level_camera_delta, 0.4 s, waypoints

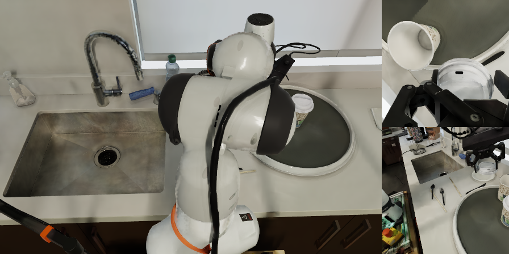R 228 743 800, 12 98 18, -58 21 -79, 82. Camera 913, 0 76 65, 100 0 0

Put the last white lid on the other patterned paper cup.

R499501506499500500501
